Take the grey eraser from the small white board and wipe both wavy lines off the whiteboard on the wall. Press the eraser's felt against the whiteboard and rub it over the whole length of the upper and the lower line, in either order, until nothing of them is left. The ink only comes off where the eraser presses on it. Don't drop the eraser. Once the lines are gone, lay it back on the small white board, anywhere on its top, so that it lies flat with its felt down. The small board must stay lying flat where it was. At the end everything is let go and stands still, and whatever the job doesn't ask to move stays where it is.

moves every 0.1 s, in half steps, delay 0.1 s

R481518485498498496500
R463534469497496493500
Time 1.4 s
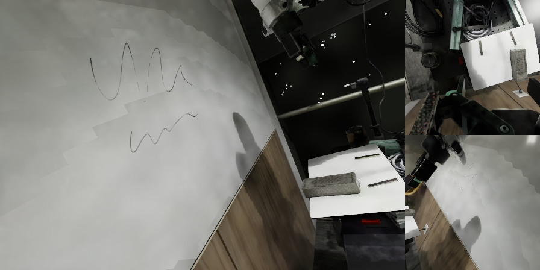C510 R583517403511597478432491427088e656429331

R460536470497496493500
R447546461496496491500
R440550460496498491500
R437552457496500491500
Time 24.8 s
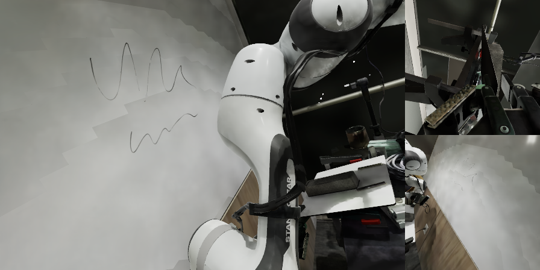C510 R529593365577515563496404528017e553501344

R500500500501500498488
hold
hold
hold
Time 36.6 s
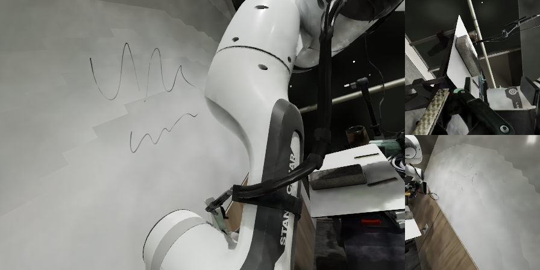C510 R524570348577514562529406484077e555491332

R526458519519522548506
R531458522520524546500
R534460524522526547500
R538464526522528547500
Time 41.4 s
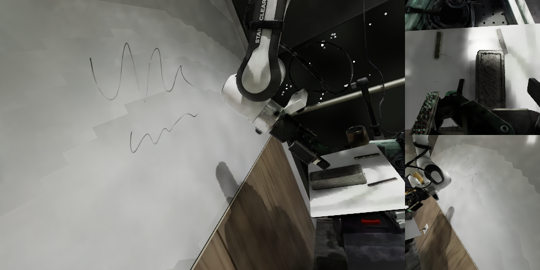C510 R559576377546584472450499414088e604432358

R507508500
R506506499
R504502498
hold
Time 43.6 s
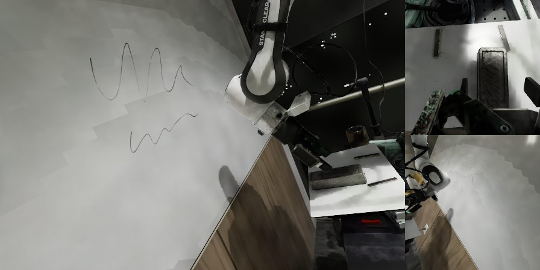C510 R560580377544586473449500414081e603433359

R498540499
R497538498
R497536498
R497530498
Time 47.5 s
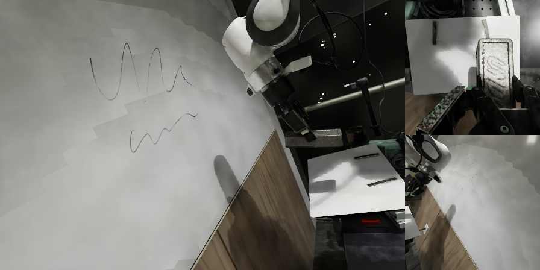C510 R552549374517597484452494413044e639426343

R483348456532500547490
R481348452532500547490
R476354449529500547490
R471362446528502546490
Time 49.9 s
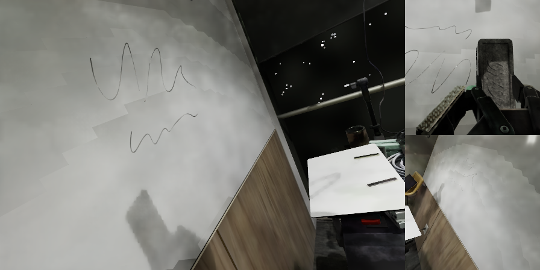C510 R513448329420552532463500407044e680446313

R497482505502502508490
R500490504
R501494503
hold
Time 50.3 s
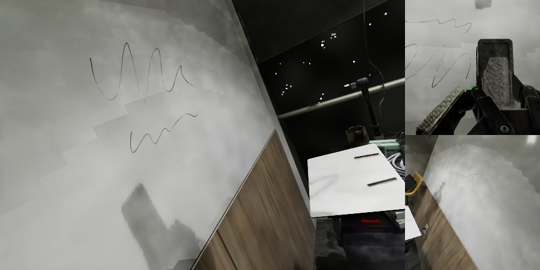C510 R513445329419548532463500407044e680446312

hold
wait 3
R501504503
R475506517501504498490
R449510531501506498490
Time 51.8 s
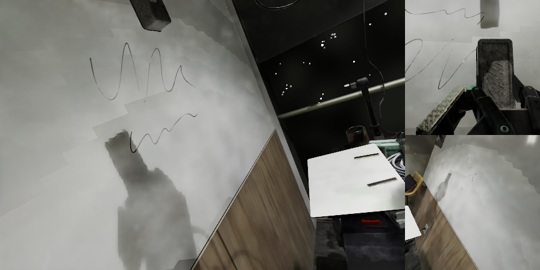C510 R493449344423547543453502412044e659438307

R391500537496506500490
R392500535496506500490
R394498536496506500490
R393496538494506501490
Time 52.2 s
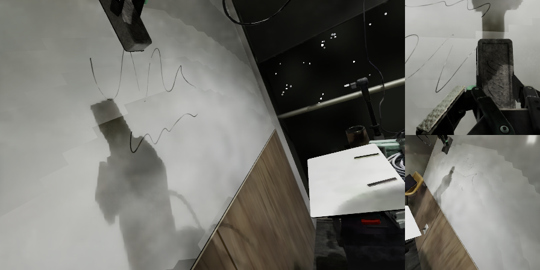C510 R480451351425547547448502414044e644434308

R394492539494506501490
R394490539494504501490
R396488540
R404486536493500503490
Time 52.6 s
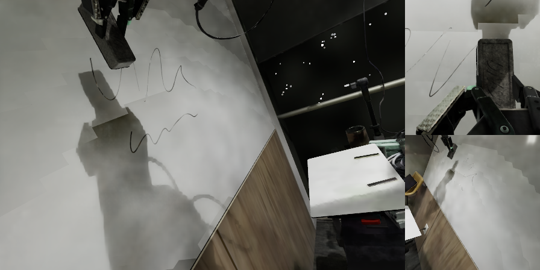C510 R469452358427547550445503417044e631432311

R424484525493498503490
R436482518493498503490
R446480513493496503490
R450480511494498501490
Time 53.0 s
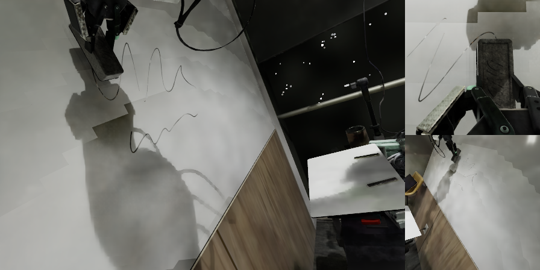C510 R458452364427547550444502417044e620431317

R457480511
R467480507
R475480505
R478480505
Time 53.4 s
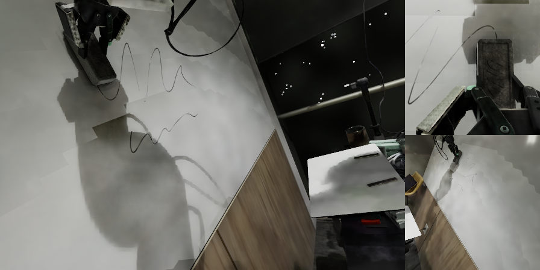C510 R453452366427547549445502417044e616430321

R478482505
R480482506
R479482508
R480482506
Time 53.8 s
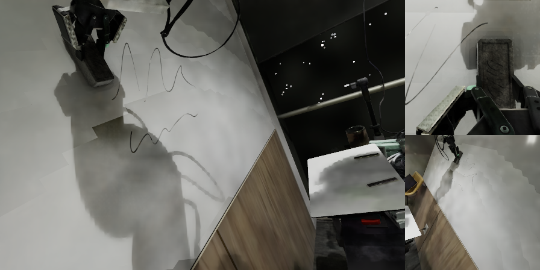C510 R452452366428548550444502417044e614431322

R481480507495496504490
R481480507497496505490
R483480508496494507490
R483480508496494507490
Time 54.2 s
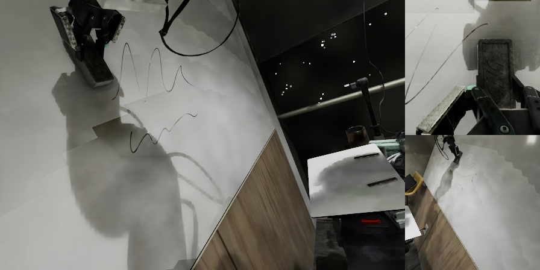C510 R451452366429549551443503418044e614431322

R483480508496494507490
R483480508496494507490
R483480508496494507490
R497484534497494505490
R512488560500494504490
R526492585501494503490
R527494591
R540494611504498498490
R550492627508500495490
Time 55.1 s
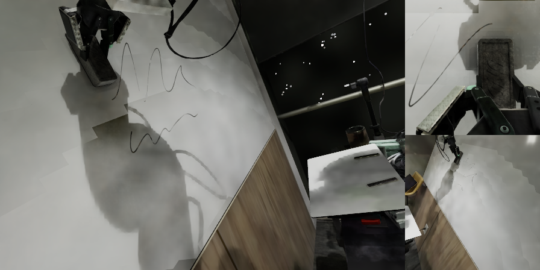C510 R453453369426548548446501416044e616430323

R559492645510502492490
R551490632509504494490
R554490639509504494490
R558490644510504492490
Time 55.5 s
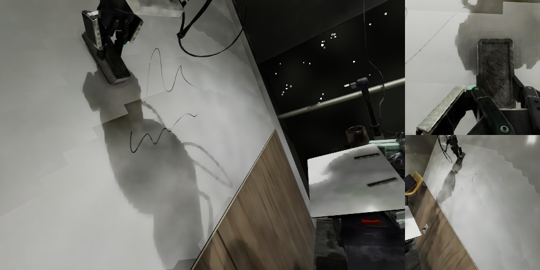C510 R459453377427547549447505415044e619429325

R551490632509504494490
R558490644509506494490
R550488634508506495490
R558488646509506494490
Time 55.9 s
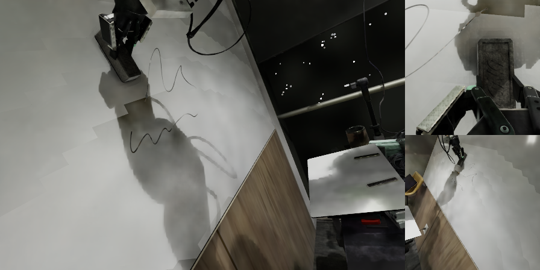C510 R463453384427547550448509415044e622428325

R563488654509506494490
R552488638506506494490
R554488642506506494490
R545490626505504496490
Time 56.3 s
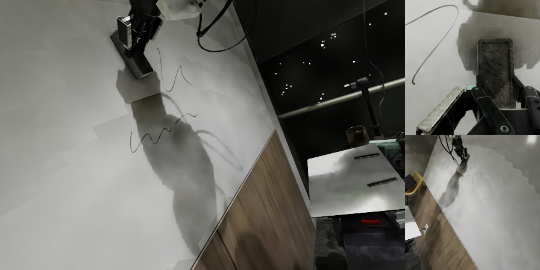C510 R470453395430547553447514417044e625428325

R551492635506504494490
R556496643508502495490
R562500651509502494490
R551502635506502494490
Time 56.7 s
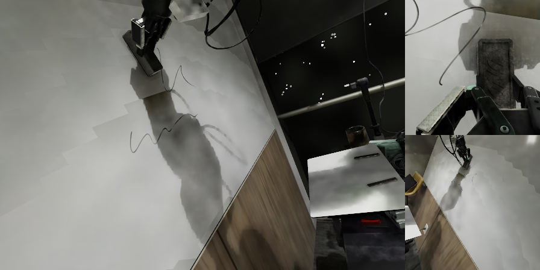C510 R477453405431546556446519418044e627427326

R551514632506502494490
R549528628506500494490
R552540630506500494490
R540538616504500493490
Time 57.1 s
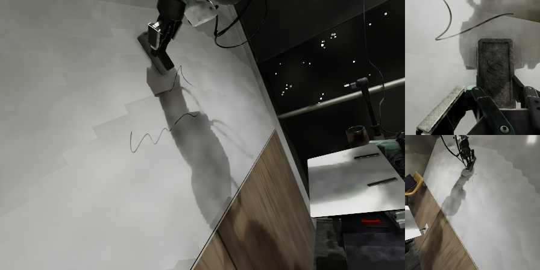C510 R483455415432545558446523419044e628427327

R538550612504500493490
R535560605504498493490
R536570604505498492490
R527564591503498492490
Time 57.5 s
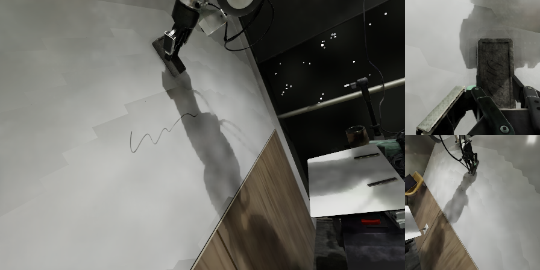C510 R491460426434544561445527421044e628427329

R528568594504498490490
R527572595504496490490
R524570589503496492490
R516574575503496492490
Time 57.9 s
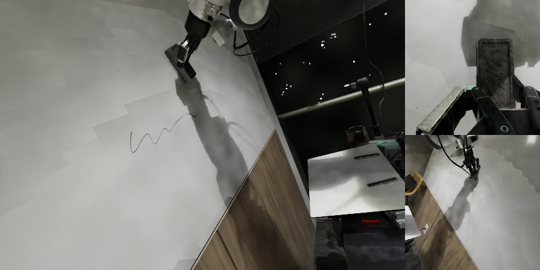C510 R497468435435544562446531422044e625426331

R507576559502496494490
R480560520
R458544480496496500490
R452526467493498500490
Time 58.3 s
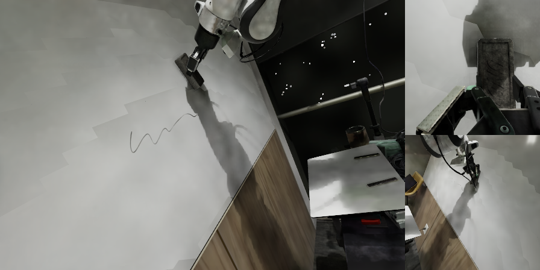C510 R499475440436543563447534423044e621427332

R437518443489496502490
R425508421485496505490
R414498405484496506490
R421492416487494506490
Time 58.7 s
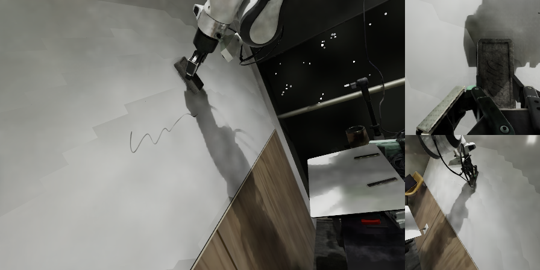C510 R496478436437545563446533423044e619428329

R416484406487494509490
R413478402486494510490
R409474397486496510490
R418470409487496509490
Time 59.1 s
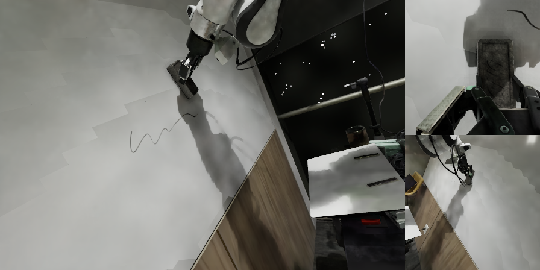C510 R490480426436546561446528421044e618429325

R416466406488494511490
R412464403488494511490
R409462397487494513490
R418462412488496511490
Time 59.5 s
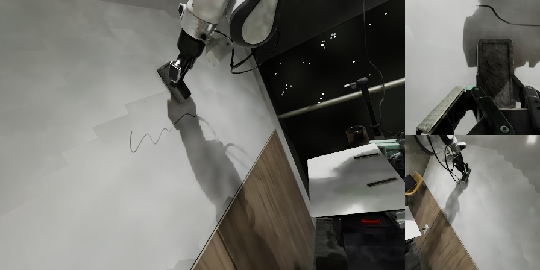C510 R483480415434547559445524420044e617430321

R419460411489496510490
R419460411489496510490
R417460407488498511490
R428462423489498510490
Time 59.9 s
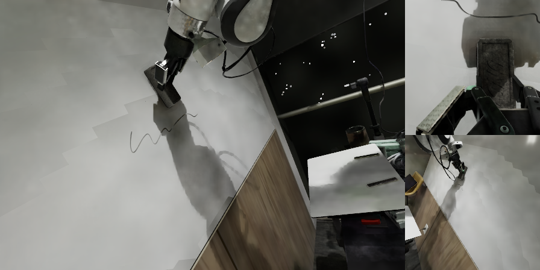C510 R474480402432548556446518418044e616431318

R428460423491498511490
R426460419491498511490
R422458414488498511490
R430458424491498511490
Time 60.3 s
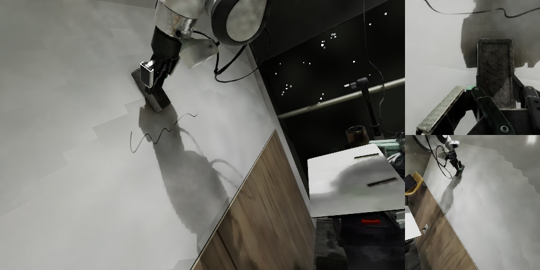C510 R468480392431549554445513418044e614433315

R426456419491498511490
R424454418491498511490
R421454412490500512490
R430452424491498511490
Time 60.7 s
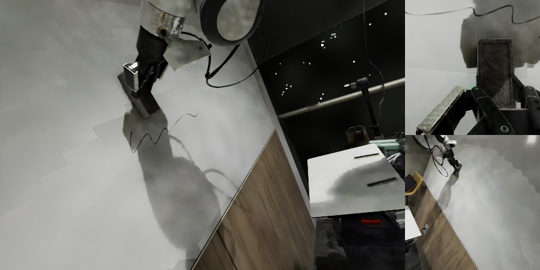C510 R461480382430550551445508417044e612434313

R427454420492498512490
R426456419492498512490
R422462414492500512490
R433460431495500511490
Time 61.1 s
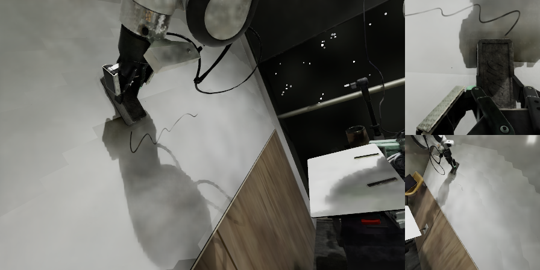C510 R455480372429550549445504416044e609436311

R440486442496500510490
R447512457499502509490
R453524465500502507490
R464542482500502507490
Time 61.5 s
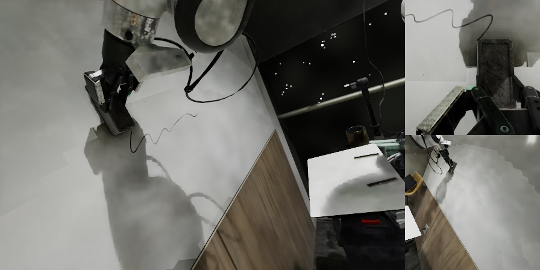C510 R449484363428551547446501416044e605439308

R472556499502502508490
R480542509502502508490
R488550526502502508490
R494554539501504506490
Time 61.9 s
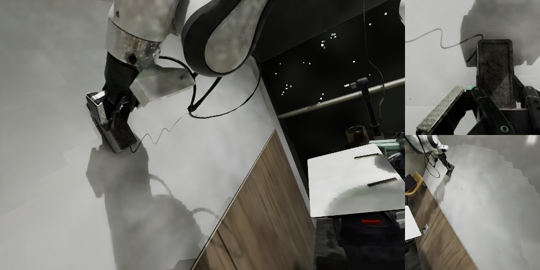C510 R447494361427550547447501416044e602443305

R507548559501504506490
R516538579501504506490
R528516597504506505490
R537498609505506503490
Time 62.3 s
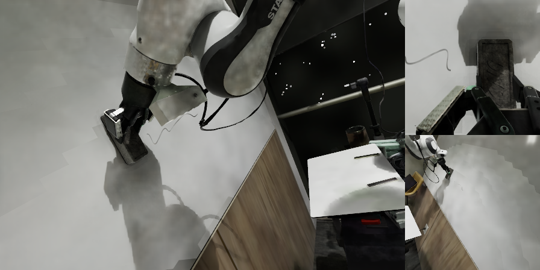C510 R450502364426550546448501415044e600444304

R544482621509506501490
R550470627513506499490
R538462607511504498490
R542458610511504498490
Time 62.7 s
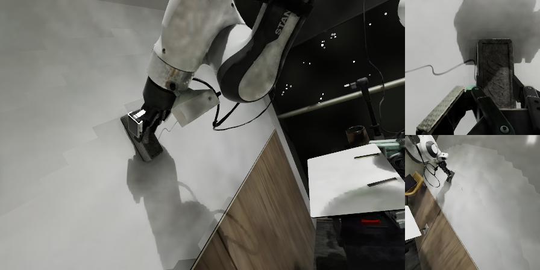C510 R457506375427549548447503416044e600443306

R545454615513504499490
R549454619514504497490
R555452625514504497490
R557452627515502495490
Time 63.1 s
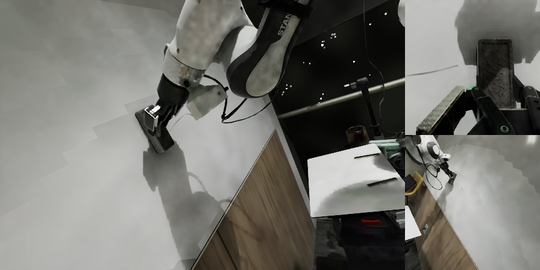C510 R462506384429550549446507416044e601441308

R557452627515502495490
R545452607513502499490
R544454606513502499490
R542454605513500499490
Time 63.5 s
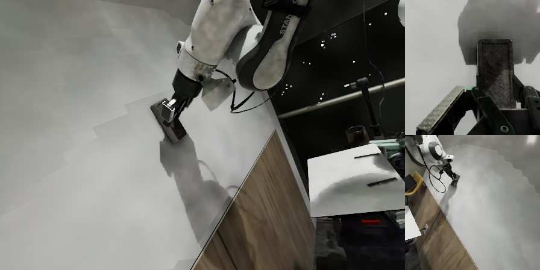C510 R471505397431549552446512417044e602439312

R547458608514500497490
R537458595511500498490
R538458596511500498490
R540460597513500499490
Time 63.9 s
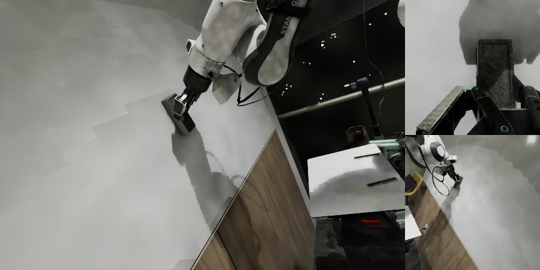C510 R478504408432549555446517418044e602437316

R546460603514498497490
R537462590513498499490
R538462593511498498490
R538462596511498498490
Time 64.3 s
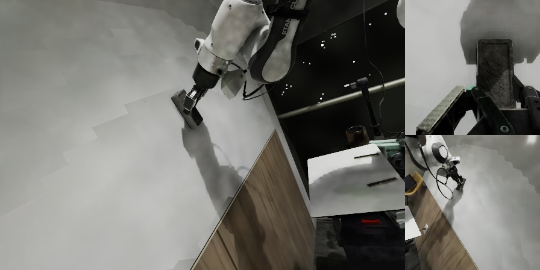C510 R486504419434548557446522419044e602435321

R542462601514498497490
R535462586513498499490
R546456551509500501490
R557450518506500502490
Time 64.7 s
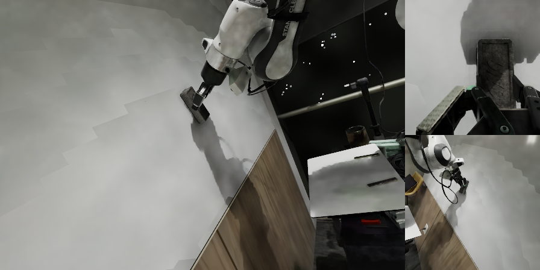C510 R492504428435548559447526419044e603434325

R561452489506498502490
R545442436503494502490
R530430401502494504490
R513410380502496504490
